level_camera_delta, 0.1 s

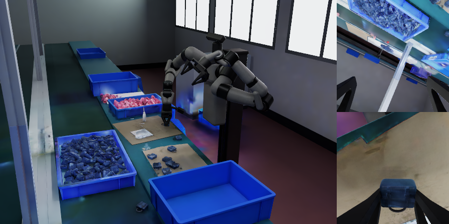R -12 767 1895, -3 100 -1, -3 -1 -100, 40. L 100 391 1576, -75 61 -26, 58 41 -70, 89. Camera 817, 0 34 94, 100 0 0

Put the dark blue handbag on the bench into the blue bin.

R455481464496496510482 L500500500500500500499
